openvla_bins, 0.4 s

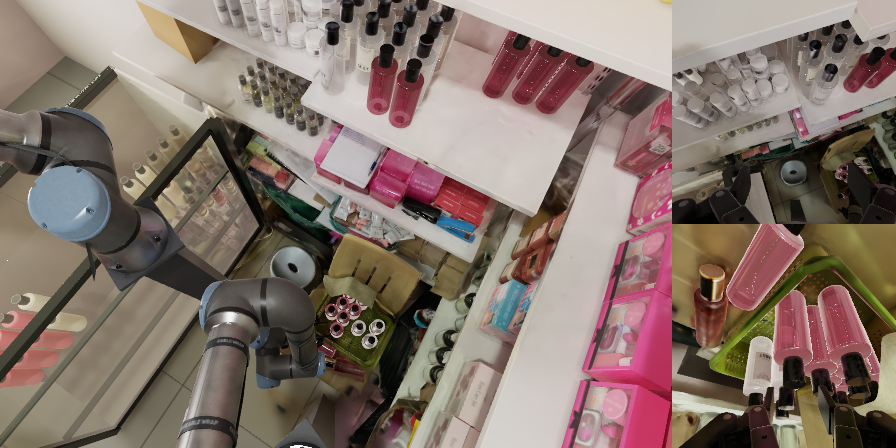R -40 401 1320, 68 15 71, -17 -92 36, 44. L -211 -374 515, 35 5 94, 65 70 -28, 88. Camera 645, 0 -37 -93

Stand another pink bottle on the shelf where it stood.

141 131 141 128 128 128 127 128 128 128 128 128 128 255
